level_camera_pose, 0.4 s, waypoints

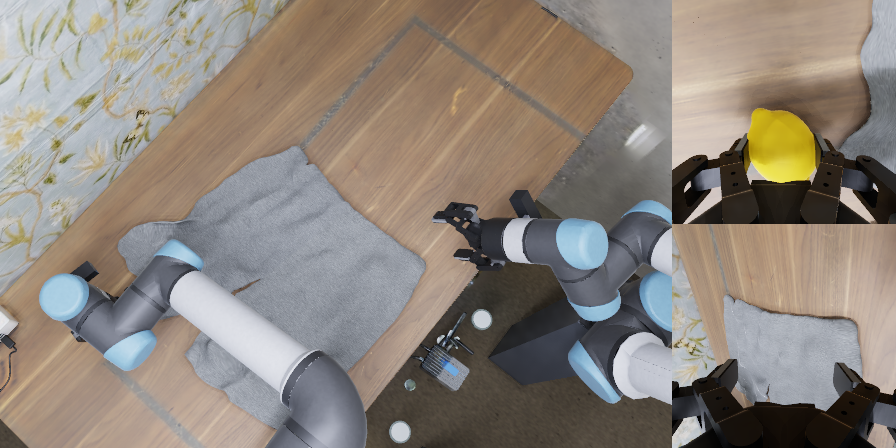R 211 1221 329, -62 75 25, 51 62 -60, 85. L -442 1371 193, 0 100 0, 76 0 65, 52. Camera 1412, 0 96 28, 100 0 0
R553805332438575525551562440085 L390843298500600500576500565052

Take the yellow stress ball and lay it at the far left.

L390845298500600500576500565012
